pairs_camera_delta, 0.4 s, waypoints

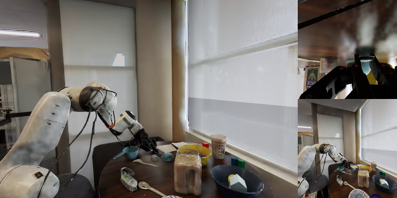R 42 332 896, 62 59 -51, 67 -6 74, 22. Camera 410, -2 -100 -7

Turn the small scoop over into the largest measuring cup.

position x=-6 y=-115 z=-25 rotation rx=+3.0 ry=-3.2 rz=+20.6 grip=-22
